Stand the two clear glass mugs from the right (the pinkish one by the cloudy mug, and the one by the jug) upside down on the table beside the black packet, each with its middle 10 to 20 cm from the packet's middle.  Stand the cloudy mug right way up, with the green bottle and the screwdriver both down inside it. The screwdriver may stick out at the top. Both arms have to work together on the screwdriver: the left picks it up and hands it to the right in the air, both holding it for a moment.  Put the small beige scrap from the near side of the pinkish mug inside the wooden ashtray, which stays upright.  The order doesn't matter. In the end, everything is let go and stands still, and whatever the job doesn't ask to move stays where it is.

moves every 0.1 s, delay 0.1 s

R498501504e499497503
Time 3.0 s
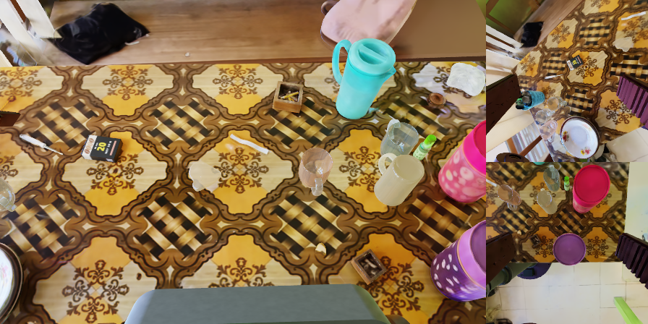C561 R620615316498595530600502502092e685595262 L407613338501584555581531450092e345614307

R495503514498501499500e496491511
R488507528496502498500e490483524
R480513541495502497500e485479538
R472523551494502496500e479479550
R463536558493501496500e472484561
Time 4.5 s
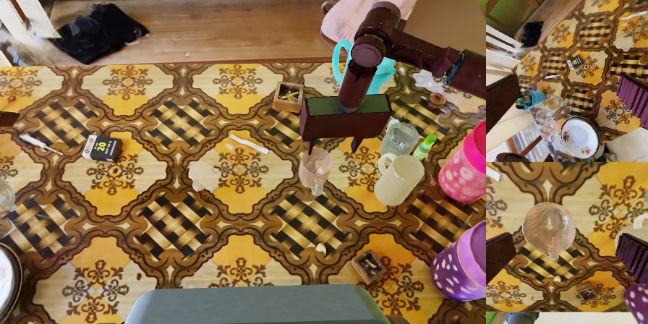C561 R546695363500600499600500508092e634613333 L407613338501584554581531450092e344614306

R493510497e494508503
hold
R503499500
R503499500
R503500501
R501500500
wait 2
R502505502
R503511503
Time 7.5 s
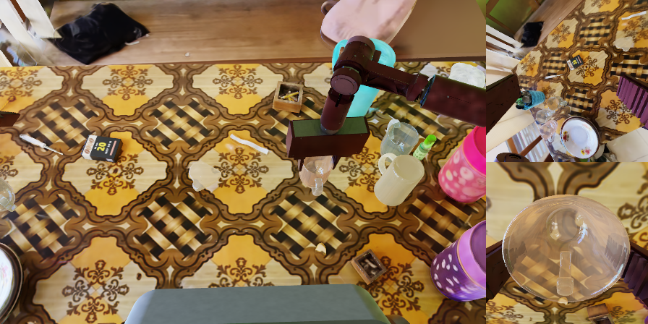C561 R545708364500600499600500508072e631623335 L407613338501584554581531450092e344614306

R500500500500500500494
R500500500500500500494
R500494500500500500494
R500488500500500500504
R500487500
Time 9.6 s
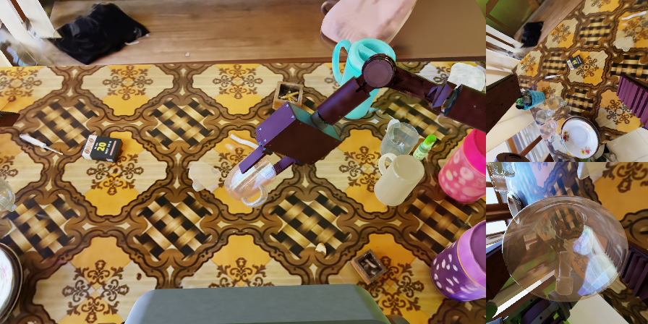C561 R505676344429564472563576516072e643630329 L407613338501584554581531450092e344614306

R480433519497509530500e515513489
R490438526497511527500e515511489
R499447531497512522500e513510490
R504456532498512518500e511508491
R507467528499510514500e509507492
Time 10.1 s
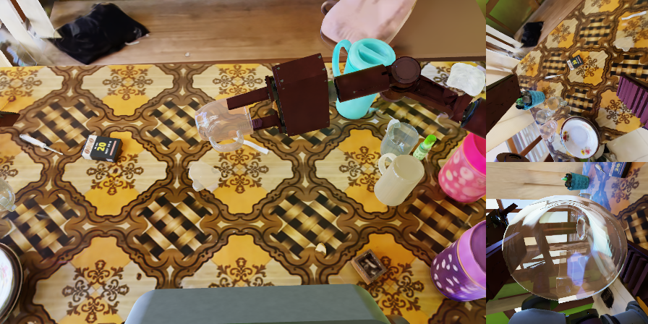C561 R497643356403519485519598503072e650636324 L407613338501584554581531450092e344614306

R507478522498508509500e507505494
R505488513498505505500e504503496
R502496504e502501498
hold
hold
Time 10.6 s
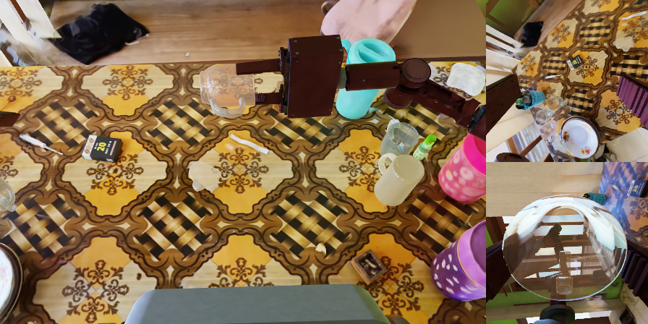C561 R499635364400507495507600499072e653638322 L407613338501584554581531450092e344614306

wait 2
L503502500499501499500e500501500
L511509500496504498500e499504500
L521519499492507496500e499508500
L531526496488510493500e499513501
L540532493484512490500e498517500
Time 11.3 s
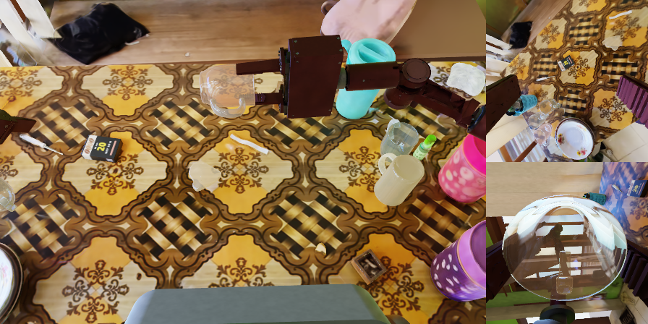C561 R499635364400507495507600499072e653638322 L414618338510588547578523441092e344616306

L548534488481513487500e498520499
L553533483479514483500e497523499
L556529480477513480500e497526497
L557522478475510477500e497526496
L557512480473507474500e497527495
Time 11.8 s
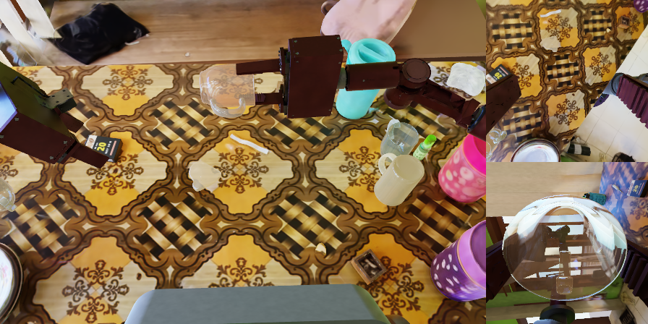C561 R499635364400507495507600499072e653638322 L447636330551586501556467424092e343629305

L554503486473503473500e497528494
L550496495473499472500e497528493
L545491506473495472500e497527491
L537489520474491474500e497525491
L529490531475488477500e498524490
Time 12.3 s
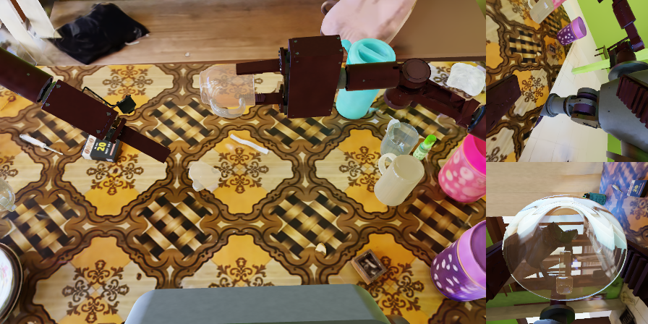C561 R499635364400507495507600499072e653638322 L473632330588538473524414455092e341643301

L521495540476485479500e498523490
L513501546478484482500e497521489
L506508547480484486500e498517490
L502512544484485489500e498515491
L499514538487488492500e499512493
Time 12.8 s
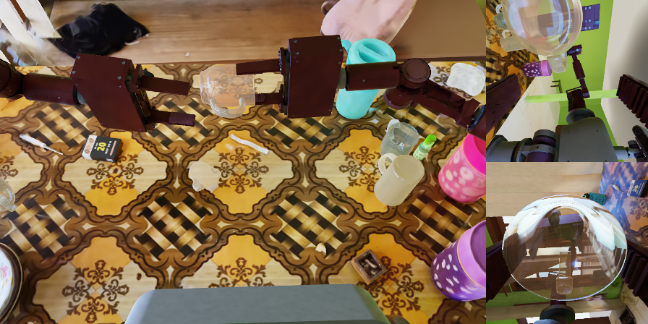C561 R499635364400507495507600499072e653638322 L479632352600502492501400491092e340653297

L498513528490491495500e499508495
L498509515494495498500e499505497
L499504505e500502499
hold
hold
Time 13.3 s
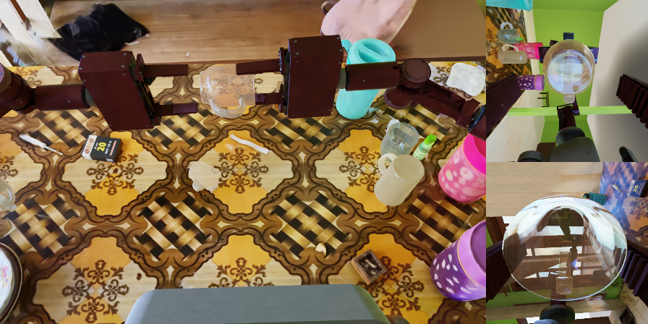C561 R499635364400507495507600499072e653638322 L478636362600494504494400503092e341656295

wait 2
L506499501500499499500
L512498502
L508499501
Re497517499 L508500500e510517502
Re496521499 L512500500e513520504
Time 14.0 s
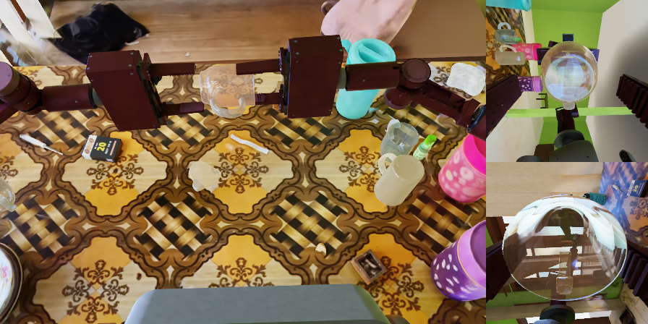C561 R499635364400507495507600499072e653639322 L482636363600494505493400503092e342657296

L514500500
L514499500
L513499500
Re496518499 L513499500e510509505
Re496518499 L514499500e511509505
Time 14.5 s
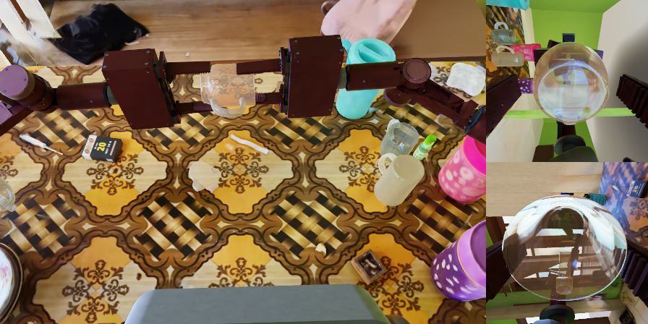C561 R499634364400507495507600499072e652643322 L489636364600494505494400503092e348662300

L514499500
L513499500
L512499499
L507500500
L505500500
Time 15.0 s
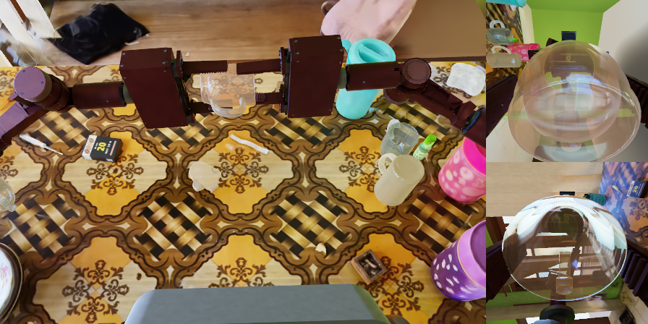C561 R499635364400507495507600499072e651646321 L495635364600493504493400503092e352663303

Re498509499 L506499500
Re498508499 L503499500500499500494
L501500500500499500494
L500500499500500500489
L500500500500500500489
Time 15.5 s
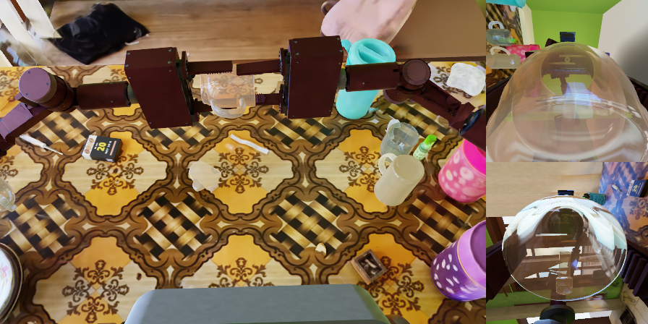C561 R499635364400507495507600499072e651648321 L497635364600493505493400503084e352663304

L500500500500500500489
L500500500500500500489
L500500500500500500489
L500500500500500500489
L500500500500500500494
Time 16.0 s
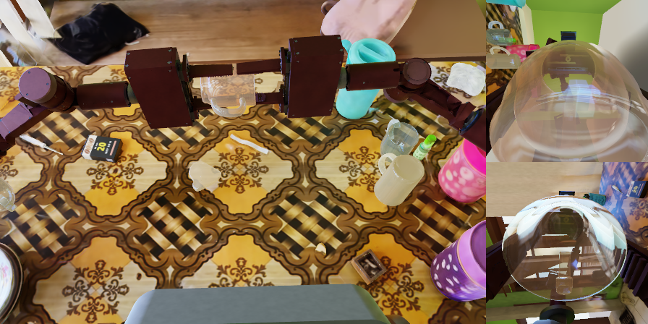C561 R499635364400507495507600499072e651648321 L497635364600493505493400503072e352663304

L500500500500500500494
R500500500500500500521 L500500500500500500494
R500500500500500500521 L500500500500500500504
R500500500500500500506
hold
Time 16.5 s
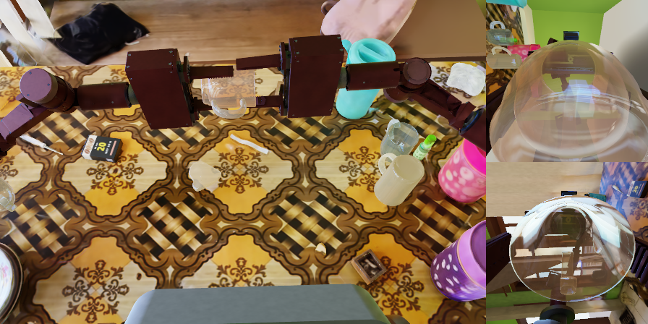C561 R499635364400507495507600499092e651648321 L497636364600494505494400503072e352663304

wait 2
R504495500 L496496500
R508491501 L492492500
R509490501 L491490500
R505494500 L495495500
R506494500 L495495500
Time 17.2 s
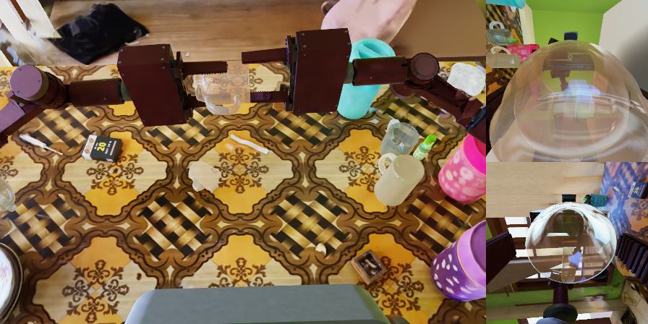C561 R502631365400506496506600499092e653647320 L494633364600494505494400503072e351661303

R508491500 L492492500
R509490500 L491490500
R505494500e501503498 L495494500e500502499
R501499501e499505500 L499498500e502505500
hold
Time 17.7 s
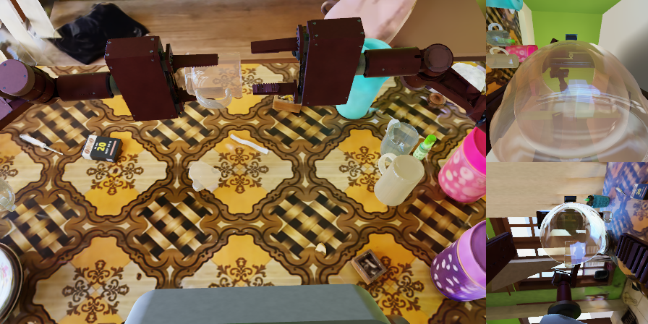C561 R505627365400506496506600499092e654645320 L491629364600494506494400503072e349660302

hold
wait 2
R501503497502499499500e501499499
R503512489504497494500e503495498
R508525480507494488500e506491498
R515538475510491482500e508486496
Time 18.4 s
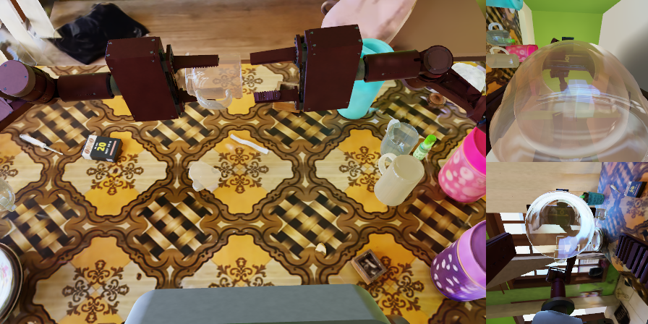C561 R506633360402515491515599506092e656644319 L491630364600494506494400503072e349661302

R525551473511490476500e510483495
R537559476512490472500e511481493
R552564482512490468500e512479492
R566564489511492465500e513478490
R579559496510495464500e513478489
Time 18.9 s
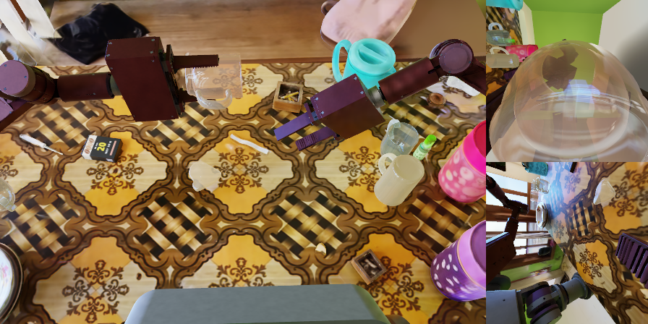C561 R526662350423562483555577532092e661635316 L491630364600494505494400503072e349661302

R589549502508498463500e513480487
R593537506507500464500e512481488
R591524507506502468500e511483488
R583513506505504472500e510486488
R570504505504504476500e507488491
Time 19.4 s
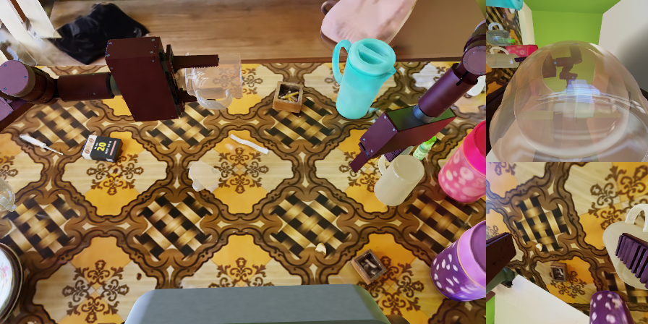C561 R574684353478597495588522541092e667625310 L491630364600494505494400503072e349661302

R552499503502504482500e505491494
R530498502501503490500e503495496
R510499501501501497500e502499498
hold
hold
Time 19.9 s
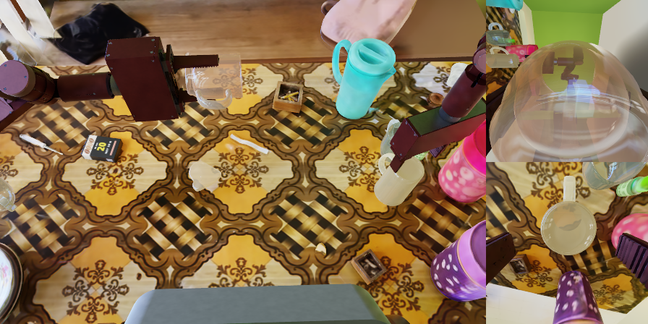C561 R593684354501600499593500538092e669622308 L491630364600494506494400503072e350660303

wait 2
L503507495500502503500e501498502
L511526484501506510500e502490507
L516551473502510520500e503480512
L511575466502512530500e504471516
L496594467503512539500e505463518
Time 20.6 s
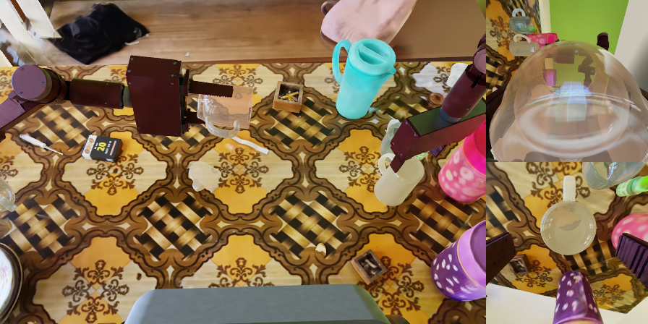C561 R593684354501600499593500538092e670622308 L496651353597523492523403502072e351652307

L474604476504510545500e506457518
L449603490505506548500e507454516
L426591506506502549500e507453513
L410571518508497548500e507455510
L407548526510494543500e506459506
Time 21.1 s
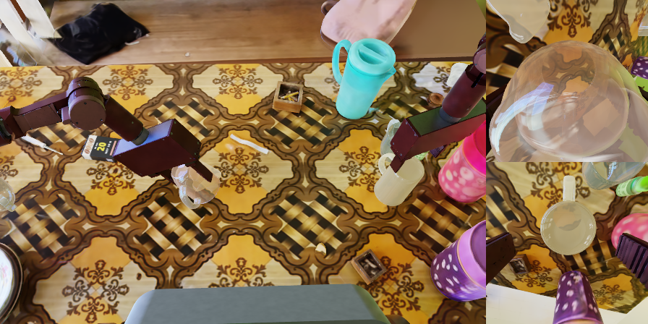C561 R593684354501600499593500538092e670622308 L464703349540591489591459497072e353631314

L414527528510494536500e505465504
L432512523508494527500e504474502
L460503515505496515500e502485500
L486500506502499505500e500494500
L497500501
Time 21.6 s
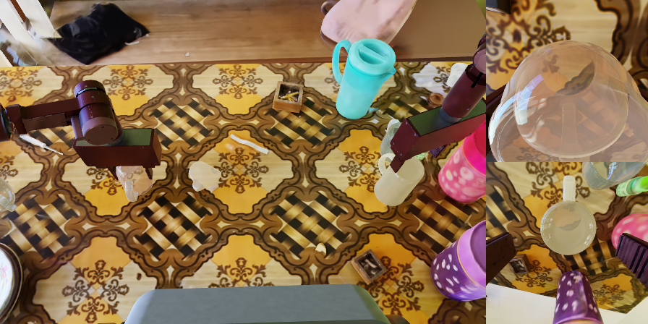C561 R593684354501600499593500538092e670622308 L435710357501600500600499503072e355619316

hold
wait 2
L500505500
L500511500
L500510500
L500508500
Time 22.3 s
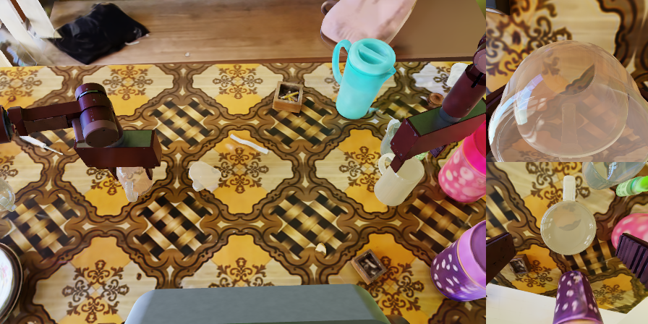C561 R593684354501600499593500538092e670622308 L434713357500600500600500503072e355619316

L500506500
L500505500
L500504500
L500503499
L500502500500500500520e499507500
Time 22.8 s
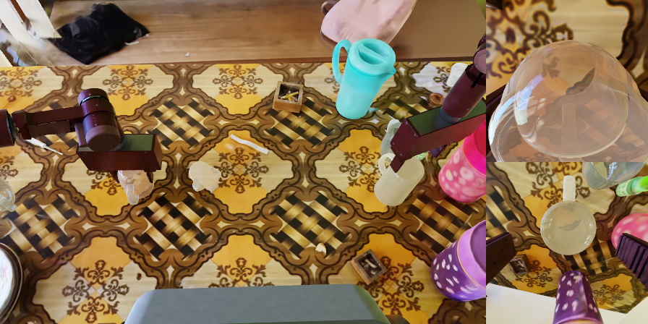C561 R593684354501600499593500538092e670622308 L434715357500600500600500503072e355621316

L500501500500500500520e499506500
L500501499500500500506
hold
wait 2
L500494500
L499488500
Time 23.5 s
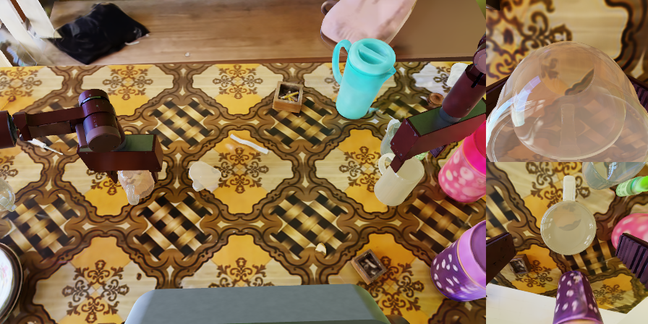C561 R593684354501600499593500538092e670622308 L435716357501600500600499503091e355622316

L499486500
L500486500
L500486500
L500486500
L500486500
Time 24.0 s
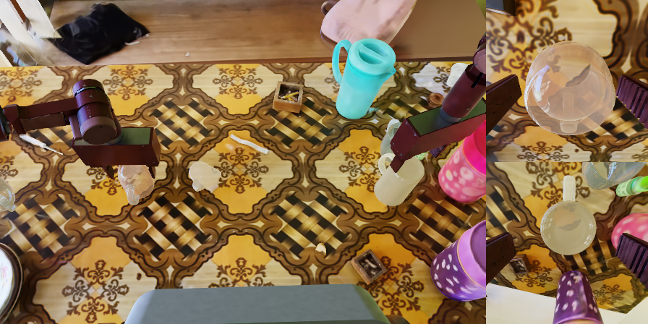C561 R593684354501600499593500538092e670622308 L434709357501600500600499503091e355619315

L500490500
L500490500e499502500
L500487500e499501500
L501486500
L500486500
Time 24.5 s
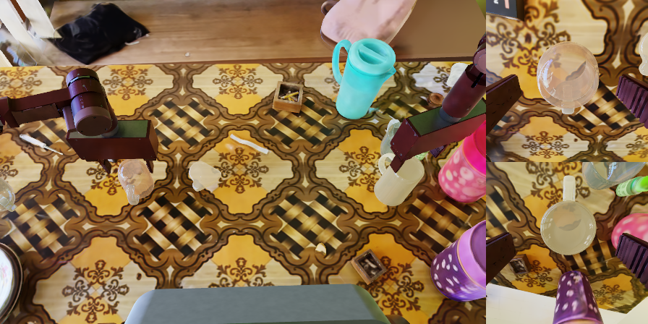C561 R593684354501600499593500538092e670622308 L434702357501600500600499503091e354617315

L500486501
L500486500
L500486500
L500490500
L500496500
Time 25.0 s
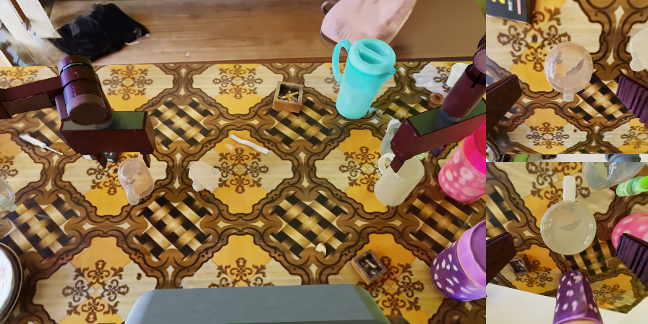C561 R593684354501600499593500538092e670622307 L434694357501600500600499503091e354614314

hold
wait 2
R502506501
R503511502
R502508501
R501509500
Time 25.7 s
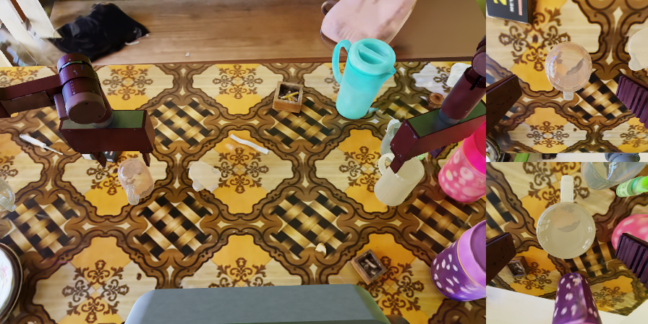C561 R594687355501600499593500538092e670623307 L434694357501600500600499503091e354614314

R500512500
R500514499
R500514499
R500510500
R500510500
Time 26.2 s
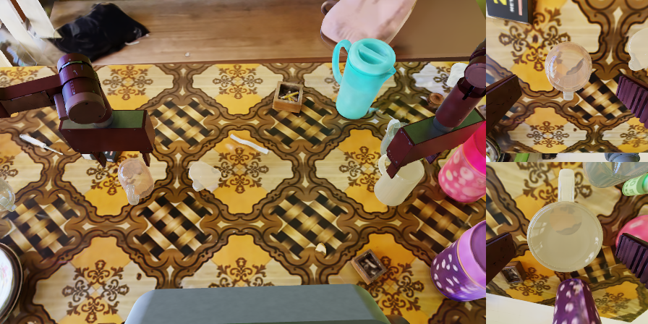C561 R594693355501600499593500537092e670625307 L434694357501600500600499503091e354614314

R501511500
R501511499
R500510499
R500509500
R500508500
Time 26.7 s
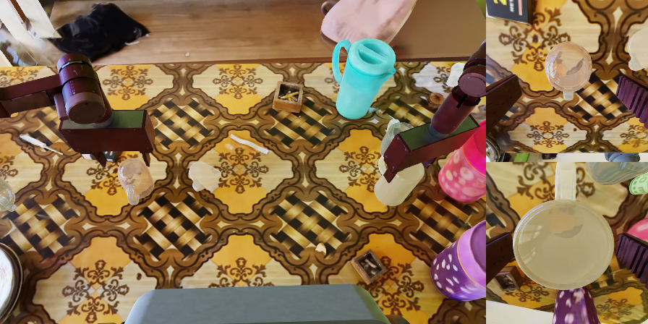C561 R594698355501600499593500537092e671627306 L434694357501600500600499503091e354614314

R500506500
R500505500e500496500
R500505500e500496500
R500503500
R500501500500500500494
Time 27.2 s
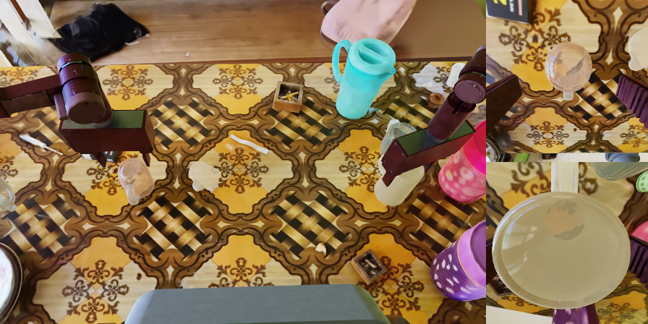C561 R594702355501600499593500538092e671627306 L434694357501600500600499503091e354614314

R500500500500500500494
R500500500500500500489
R500500500500500500489
R500500500500500500489
R500500500500500500489
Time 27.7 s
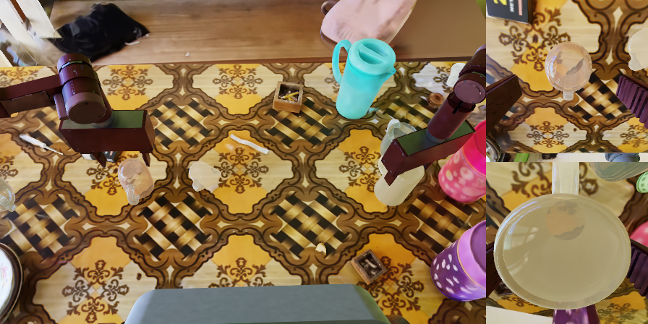C561 R594702355501600499593500538076e671627306 L434694357501600500600499503091e354614314

R500500500500500500489
R500500500500500500489
R500500500500500500494
R500500500500500500494
R500494500500500500494
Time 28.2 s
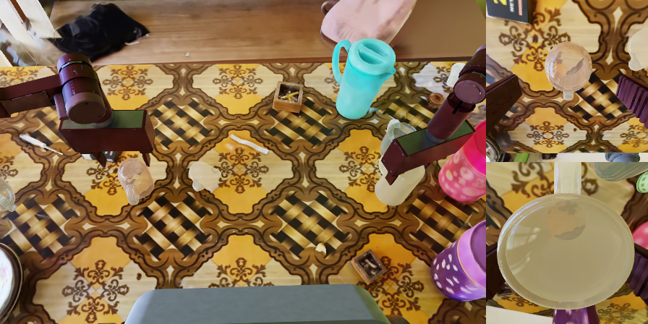C561 R594702355501600499593500538073e671626306 L434694357501600500600499503091e354614314

R500488500500500500504
R500486500
R500488500
R500494500
hold
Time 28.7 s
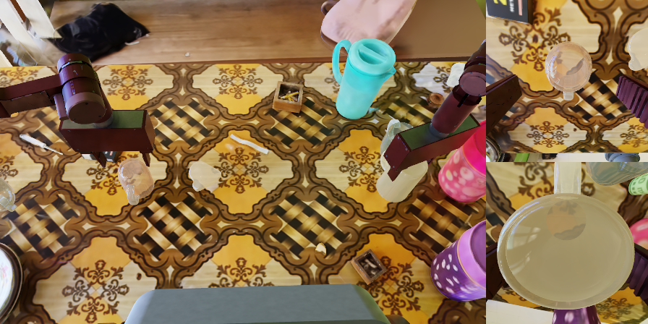C561 R594696355500600499593500538073e671625306 L434694357501600500600499503091e354614314

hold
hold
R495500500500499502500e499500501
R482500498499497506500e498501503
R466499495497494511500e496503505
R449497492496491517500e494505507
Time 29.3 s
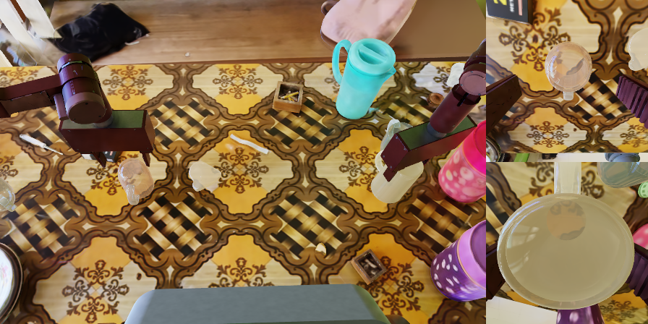C561 R589696354494600498591506541073e670625307 L434694357501600500600499503091e354614314

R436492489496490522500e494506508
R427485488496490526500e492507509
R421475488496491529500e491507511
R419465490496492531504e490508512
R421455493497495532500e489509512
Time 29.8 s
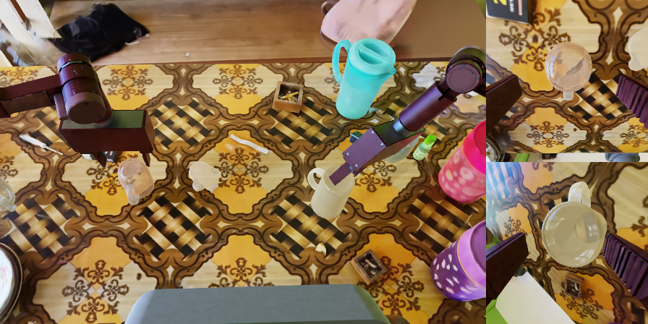C561 R551687346451586484569549553068e666628311 L434694357501600500600499503091e354614314

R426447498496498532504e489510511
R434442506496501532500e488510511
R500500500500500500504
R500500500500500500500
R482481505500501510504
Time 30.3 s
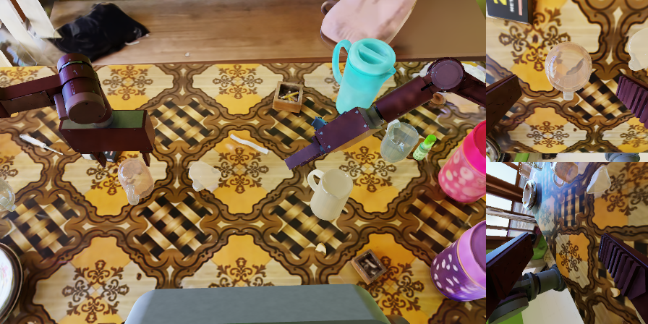C561 R526669345423560478543574552059e662630315 L434694357501600500600499503091e354614314

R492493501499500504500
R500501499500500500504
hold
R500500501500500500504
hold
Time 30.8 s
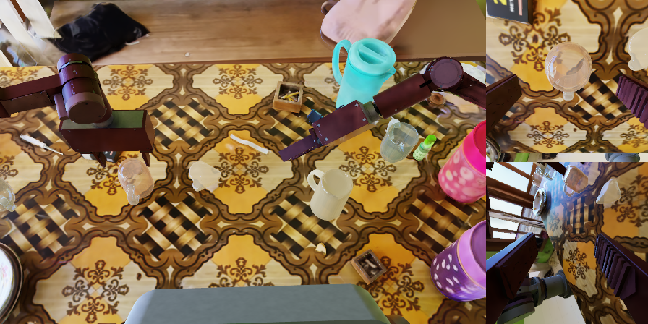C561 R522665346419555479539577551049e662631315 L434694357501600500600499503091e354614314

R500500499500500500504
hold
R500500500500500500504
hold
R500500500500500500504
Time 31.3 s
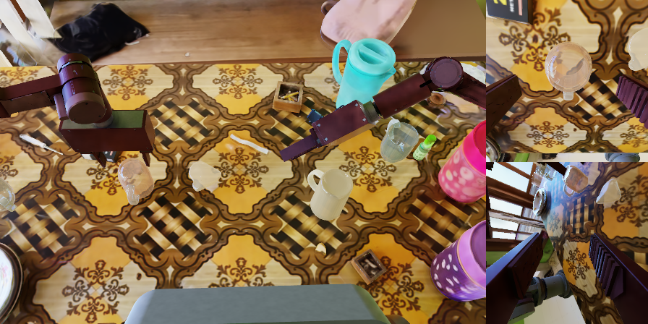C561 R522665346419555479539577551041e662631315 L434694357501600500600499503091e354614314

hold
R500500500500500500504
hold
R500500500500500500504
hold
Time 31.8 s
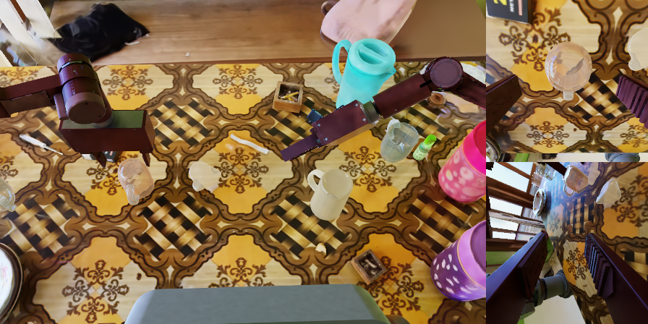C561 R522665346419555479539577551032e662631315 L434694357501600500600499503091e354614314

R500500500500500500504
hold
R500500500500500500504
hold
R500500500500500500504
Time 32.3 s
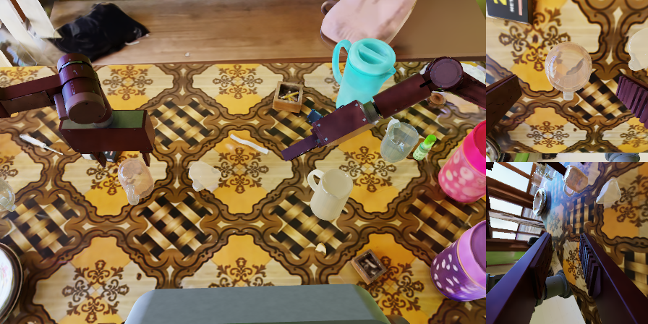C561 R522665346419555479539577551023e662631315 L434694357501600501600499503091e354614314

hold
R500500500500500500504
hold
R500500500500500500504
hold
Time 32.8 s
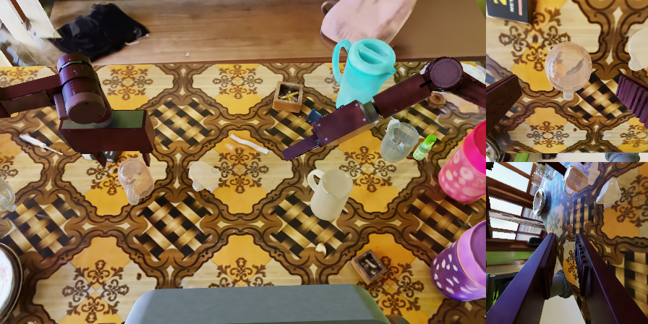C561 R522665346419555479539577551014e662631315 L434694357501600501600499503091e354614314

R500500500500500500504
hold
R500500500500500500504
hold
R500500500500500500504
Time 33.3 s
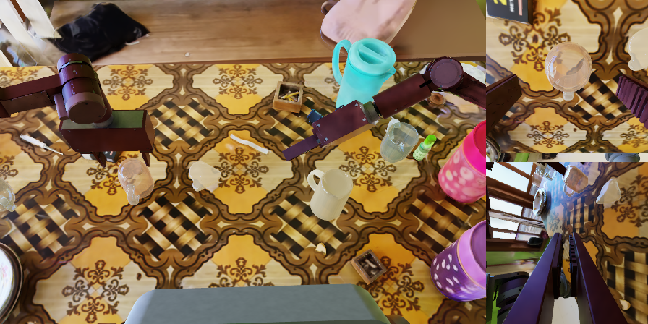C561 R522665346419555479539577551004e662631315 L434694357501600501600499503091e354614314

hold
R500500500500500500504
hold
hold
hold
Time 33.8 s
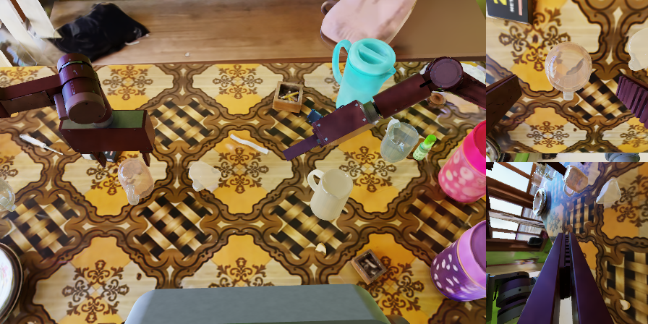C561 R522665346419555479539577551000e662631315 L434694357501600501600499503091e354614314

R500500500500500500540
R500500500500500500540
R500500500500500500540
R500500500500500500540
R501500500500500500536
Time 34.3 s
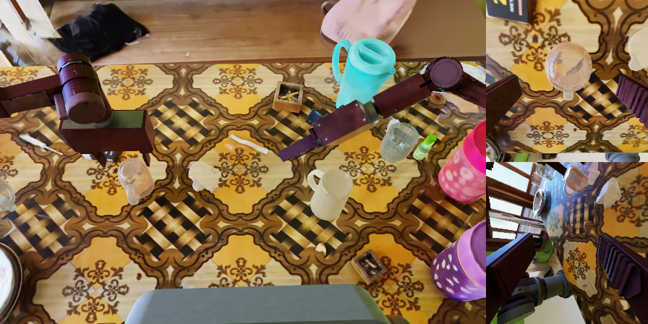C561 R522665346419555479539577551065e662631315 L434694357501600501600499503091e354614314

R500500500500500500517
hold
hold
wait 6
R501503497500499498500e498499502
R503510489500496492500e494497506
